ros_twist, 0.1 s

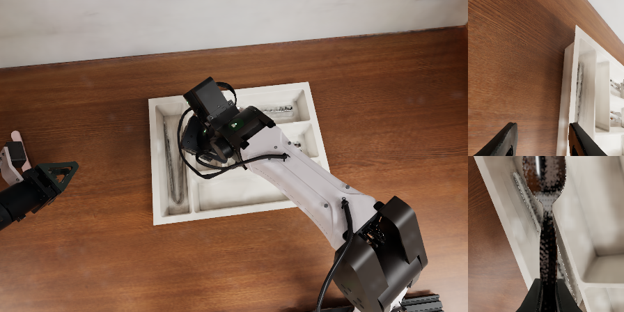R 411 65 127, 25 45 -86, -32 -80 -51, 9. L 378 331 140, 64 -49 -60, 11 -71 70, 36. Camera 162 9 756, 32 -5 -95, -11 -99 1

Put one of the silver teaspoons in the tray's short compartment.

right_twist: {linear: {x: 0.024, y: -0.011, z: -0.080}, angular: {x: -1.40, y: -0.26, z: 0.75}}
right_gripper: {position: 0.000}
left_twist: {linear: {x: -0.030, y: 0.260, z: -0.081}, angular: {x: 1.46, y: -0.20, z: -0.94}}
left_gripper: {position: 0.036}
